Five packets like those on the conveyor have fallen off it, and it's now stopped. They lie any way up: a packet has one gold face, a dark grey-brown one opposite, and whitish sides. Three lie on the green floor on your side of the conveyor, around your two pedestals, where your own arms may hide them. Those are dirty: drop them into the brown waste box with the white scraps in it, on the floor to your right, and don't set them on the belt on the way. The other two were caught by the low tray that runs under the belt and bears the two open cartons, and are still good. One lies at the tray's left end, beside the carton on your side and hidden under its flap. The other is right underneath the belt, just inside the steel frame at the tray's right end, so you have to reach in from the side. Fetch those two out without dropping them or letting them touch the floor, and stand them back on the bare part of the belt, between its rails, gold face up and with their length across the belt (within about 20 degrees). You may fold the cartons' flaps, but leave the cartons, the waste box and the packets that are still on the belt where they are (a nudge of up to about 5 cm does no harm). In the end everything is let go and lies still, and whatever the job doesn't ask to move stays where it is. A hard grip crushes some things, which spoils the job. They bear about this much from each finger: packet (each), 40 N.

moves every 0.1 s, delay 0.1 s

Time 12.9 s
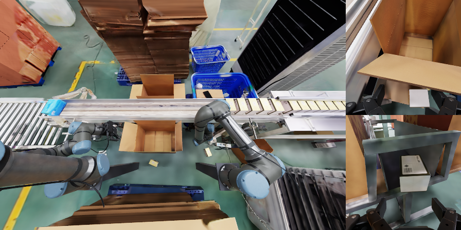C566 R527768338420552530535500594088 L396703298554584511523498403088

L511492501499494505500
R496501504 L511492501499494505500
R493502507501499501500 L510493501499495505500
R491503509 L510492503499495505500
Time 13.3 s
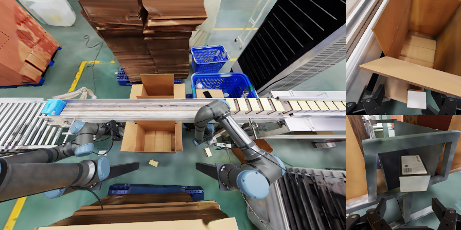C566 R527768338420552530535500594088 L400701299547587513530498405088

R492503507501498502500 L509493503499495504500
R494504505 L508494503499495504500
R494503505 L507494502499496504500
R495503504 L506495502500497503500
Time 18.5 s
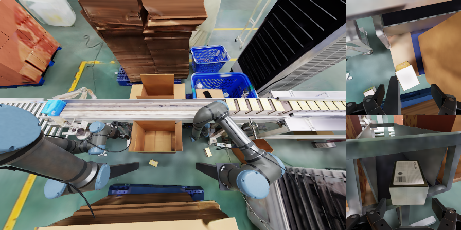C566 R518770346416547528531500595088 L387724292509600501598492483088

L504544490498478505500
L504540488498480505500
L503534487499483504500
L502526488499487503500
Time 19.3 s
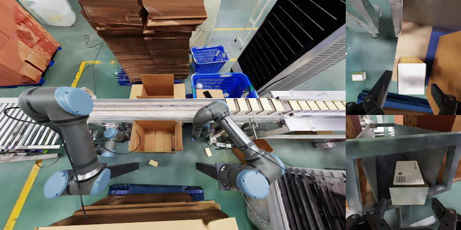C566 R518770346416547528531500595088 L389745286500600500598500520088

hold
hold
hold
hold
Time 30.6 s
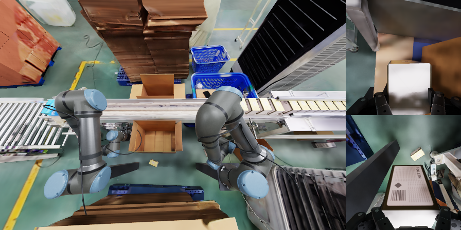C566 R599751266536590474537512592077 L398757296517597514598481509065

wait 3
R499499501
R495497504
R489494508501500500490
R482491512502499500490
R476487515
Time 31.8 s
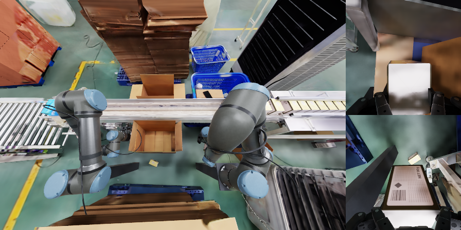C566 R587742274536591477535509593077 L398757296517597514598481509065

R461457518503497502490
R461451516503497502490
R462446512503497502490
R465441508502497501490
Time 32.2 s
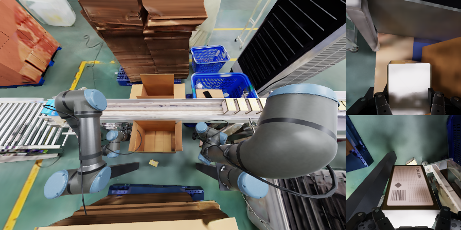C566 R573727280535592481532507595077 L398757296517597514598481509065

R470437504502498501490
R476435500502498501490
R482435497502498502490
R488436493502497502490
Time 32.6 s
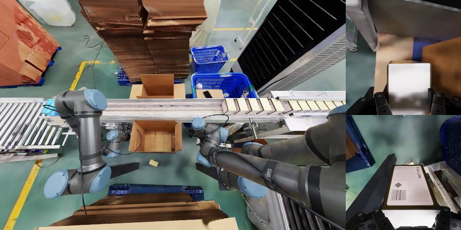C566 R563704282534593485529505596077 L398757296517597514598481509065

R493439491502498502490
R498443489502498502490
R502450489
R504457489501498501490
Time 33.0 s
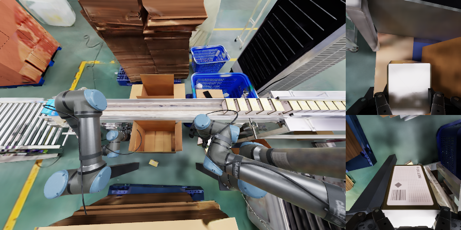C566 R561682278532594488526503596077 L398757296517597514598481509065

R505466491
R505475493
R504485496501500501490
R501494497
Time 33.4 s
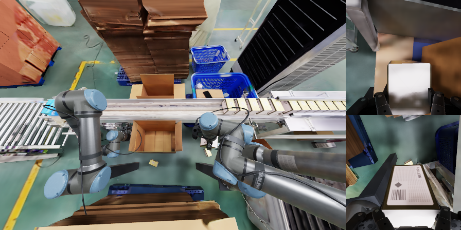C566 R562670275532594489525503597077 L398757296517597514598481509065

hold
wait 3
R498498504
R493491515500502498490
R486481532500504497490
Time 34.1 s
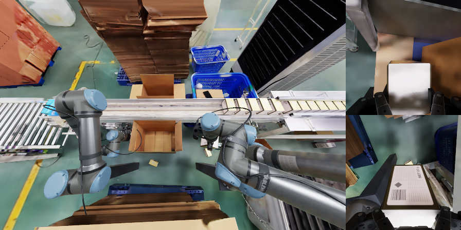C566 R562669276531594490525502597077 L398757296517597514598481509065

R481474550500506496490
R480472567500508496490
R484474581500509495490
R491479591499510495490
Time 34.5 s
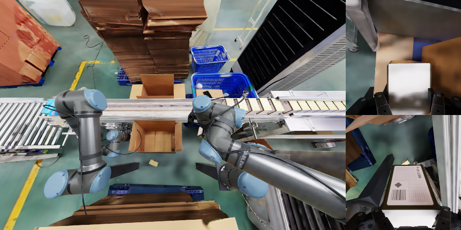C566 R556661291534593488531501595077 L398757296517597514598481509065

R500485597498509495490
R509492597498509495490
R518498590498508495490
R523503577498508496490
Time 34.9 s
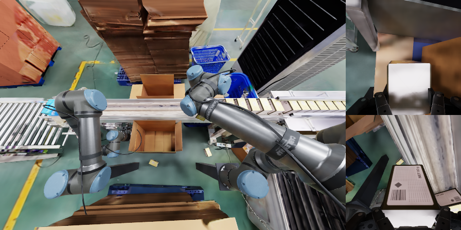C566 R555655329539590481543500590077 L398757296517597514598481509065

R523505560498506497490
R516505538499504498490
R508503516
R502501504
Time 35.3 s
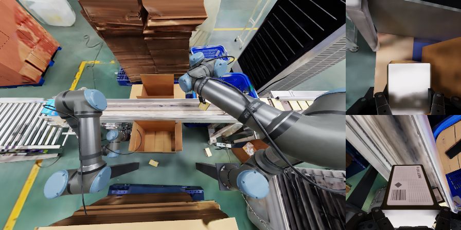C566 R562656348540588477550500587077 L398757296517597514598481509065

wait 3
L500498500
L498495500498500501490
L495489498496500503490
L491483496494499504490
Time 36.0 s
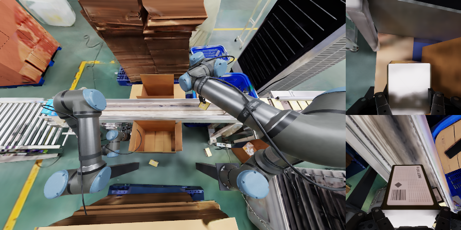C566 R562656349541588477550500587077 L397756296517598513598482510065

L490477493493500506490
L488473490492500507490
L487469487491501508490
L485466482490500508490
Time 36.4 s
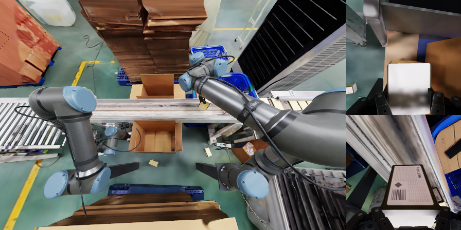C566 R562656349541588477550500587077 L393747294509600504599490511065

L485463478490501509490
L485462474491501509490
L485463472492501509490
L486466471492501508490
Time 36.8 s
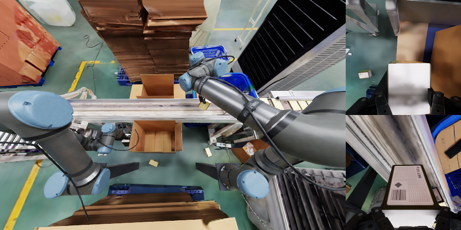C566 R562656349541588477550500587077 L388734286498600492599503511065

L487470472493501507490
L489475475494502506490
L491481480495501505490
L495488487497501503490
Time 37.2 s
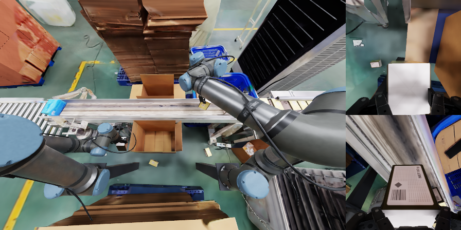C566 R562656349541588477550500587077 L383724276490598483599512509064

L498495494
L500499498
hold
hold
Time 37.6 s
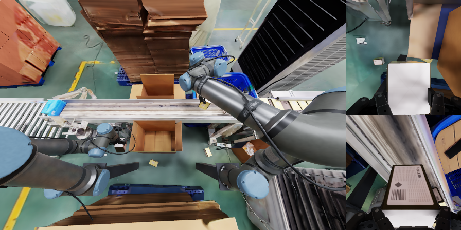C566 R562656349541588477550500587077 L382722274488598482599514508064

hold
L500498503
L501490514502501499490
L501477530504501498490
L502461544507501497490
L501445551508501496490
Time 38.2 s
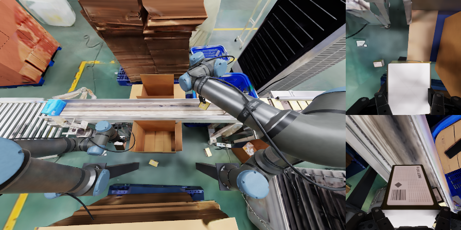C566 R562656349541588477550500587077 L382718278489598483599513507064

L501431552509502496490
L499418548510503496490
L499411538510503497490
L499407526510502497490
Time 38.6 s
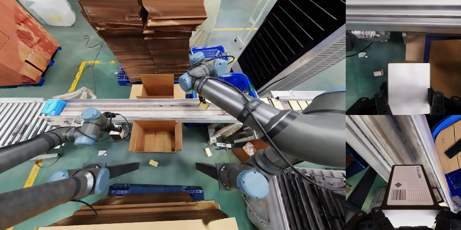C566 R562656349541588477550500587077 L382692298493600495600507506064

L500412514509502497490
L500421505509502497490
L500439499507502498490
L500461497504501499490
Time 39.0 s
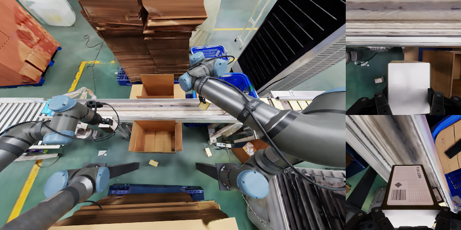C566 R562656349541588477550500587077 L382661302497600507600503504064

L500483499
L500495500
hold
hold
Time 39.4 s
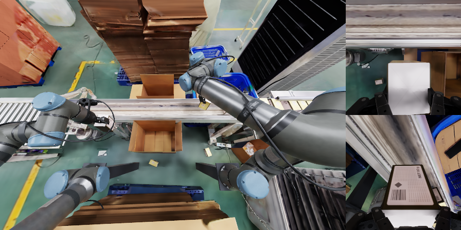C566 R562656349541588477550500587077 L382654302497600509600502503064

hold
L499498510500500499490
L496495535501500495490
L490494567501500490490
L481497593502500486490
L472503600502500486490
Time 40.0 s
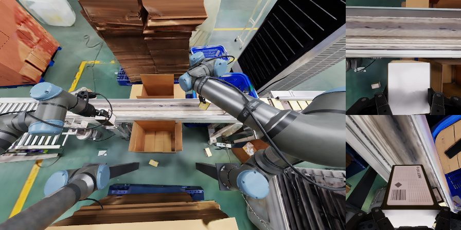C566 R562656349541588477550500587077 L380652317505599510600495503064

L469508590503500487490
L475508561502500491490
L487505529501500496490
L496502507
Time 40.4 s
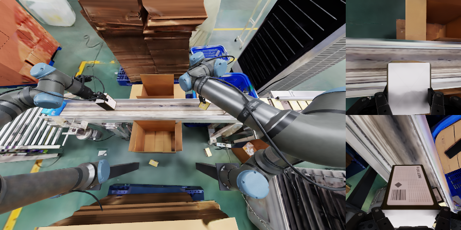C566 R562656349541588477550500587077 L370654345519597513598480502064

hold
hold
hold
R500506500 L501507501
R500512500 L501513500
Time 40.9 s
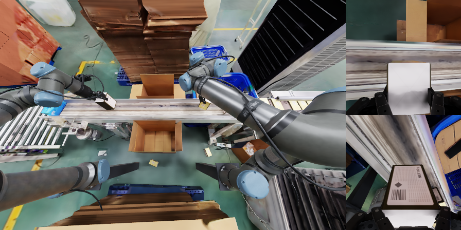C566 R562656349541588477550500587077 L370654346519597514598480502064

R500516500 L501518500
R500516499 L500518499
R500516499 L500518499
R500515499 L500517499
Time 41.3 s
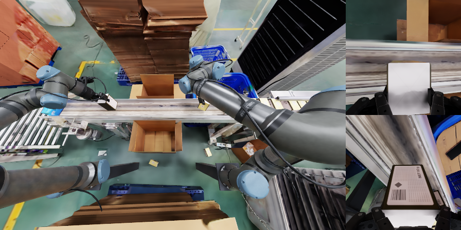C566 R562662349541588477550500587077 L370660347519597514598480502064

R500513500 L500515499
R500508500 L500510499
R500508500 L500509499
R500508500 L500509499
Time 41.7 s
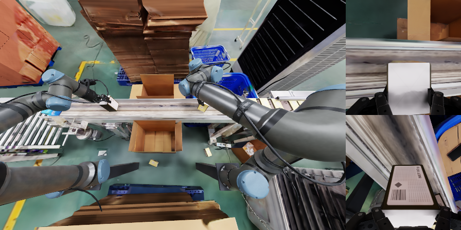C566 R562665349541588477550500587077 L370664347519597514598480502064

R500510499 L500511499
R500509499 L500511499
R500509499 L500510500
R499508500 L500509499
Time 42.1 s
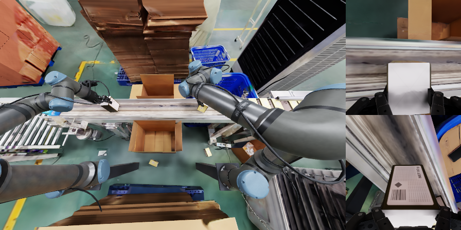C566 R562668349541588477550500587077 L370667347519597514598480502064

R499507500 L500508499
R500506500 L500507499
R500505499 L500507499
R500505499 L500506499
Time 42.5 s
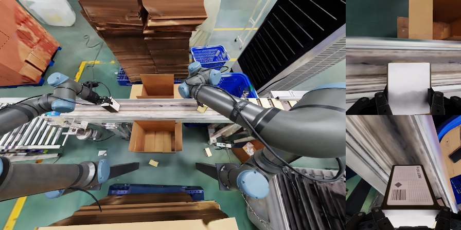C566 R562671349541588477550500587077 L370669347519597514598480502064

R500505499 L500506499
R500505500 L500505499
R500504500 L500505499
R499503500 L500505499
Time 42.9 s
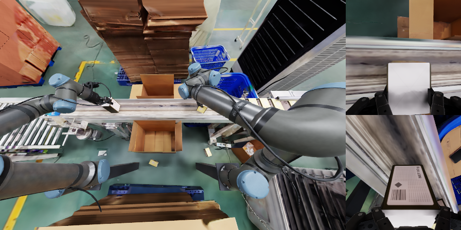C566 R562672349541588477550500587077 L370670347519597514598480502064

R500503499 L500505499
R500503499 L500505499
R500504499 L500505499
R499503500 L500504499
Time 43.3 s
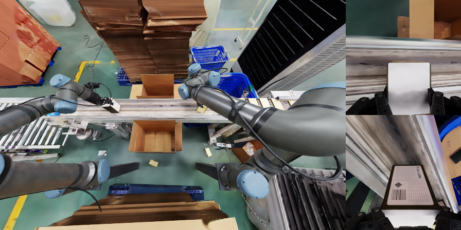C566 R562673349541588477550500587077 L370671347519597514598480502064

R500503499 L500504499
R500503499 L500504499
R500503499 L500505499
R499503500 L500505499
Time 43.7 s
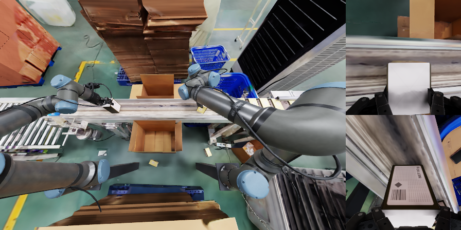C566 R562674349541588477550500587077 L370673347519597514598480502064

R499503500 L500505499
R499503500 L500503499
L500502499
hold
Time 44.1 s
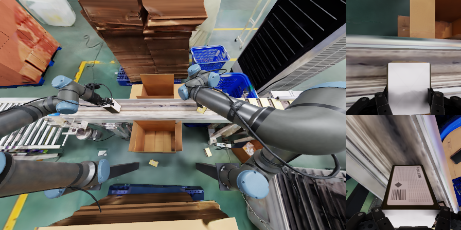C566 R562675349541588477550500587077 L370673347519597514598480502064

hold
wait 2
R500500499500500500514 L500501499500500500524
R500500499500500500511 L500501499500500500524
R500500500500500500511 L500500500500500500524
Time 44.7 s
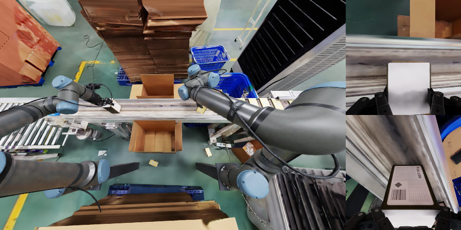C566 R562675349541588476550500587078 L370674346519597513598480502066

R500499501500500500509 L500499501500500500518
L500499501500500500505
hold
hold
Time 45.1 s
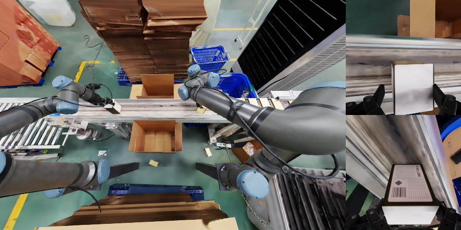C566 R562675349541588476550500587088 L370674346519597513598480502087

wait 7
R497495501
R495490502500499500500
R492486503
R492485503501498500500
R491484504
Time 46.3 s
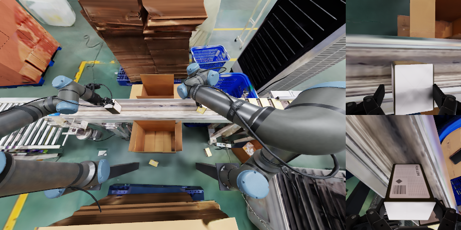C566 R561672350541588477549500587088 L370674346519597513598480502087

R492484503
R492484504501499500500
R494489502
R491492500503492499500
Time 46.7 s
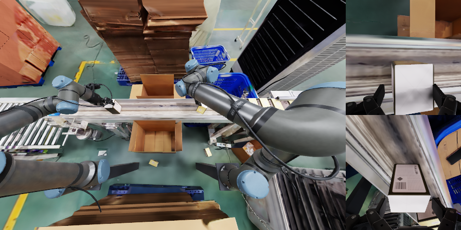C566 R558667351542588478548499588088 L370674346519597513598480502087

R489496497505485498500
R486499495506479497500
R488502495506479497500
R490506495505479496500
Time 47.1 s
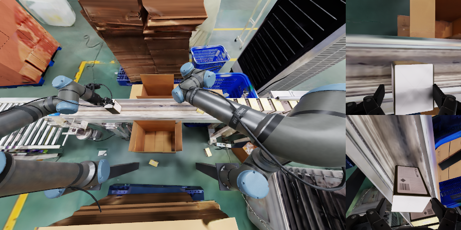C566 R554666350547588491531493595088 L370674346519597513598480502087

R492508496504479496500
R494510497503480495500
R495509497503480495500
R497508497503480494500
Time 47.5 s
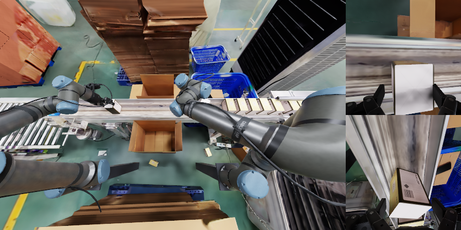C566 R552669349551586506508488599088 L370674346519597513598480502087

R497507497502479494500
R498505498501484496500 L499495499
R499503498501490497500 L498489499
R500501498501494498500 L496483498
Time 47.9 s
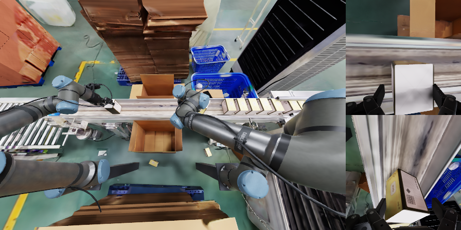C566 R551672348554581522482486597088 L370673346519597513598480502087

R500500498501494498500 L495481499500500500500
R499500498501494498500 L495481499
R499500498501494498500 L496481499499500500500
R499501498501494498500 L496483499
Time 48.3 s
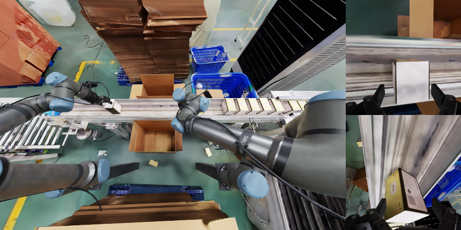C566 R551672348555579527474486596088 L369668346520597512598480503087

R500501497501489497500 L497488504493501502500
R501501496501484494500 L498494508487502504500
R501499493502480492500 L500497512481502505500
R501498493503481492500 L501500510481502504500
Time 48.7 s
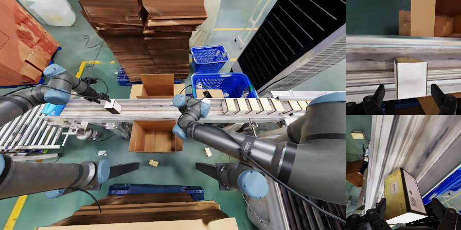C566 R551673347554576536459486590088 L368664347517599501599483503087

R501498495502488495500 L501500508488501503500
R501498495502489495500 L500500507489502503500
R501497494502488495500 L500500506488502503500
R501497494502487494500 L500500508488502503500
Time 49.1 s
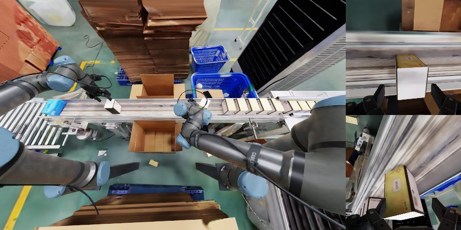C566 R552673345553571547443488581088 L368664350513598483599488504087

R501496495502489495500 L501501506489501503500
R501496495502489495500 L501501506490501503500
R502496493502488494500 L500500507488501503500
R502497496502492496500 L500501504492501502500
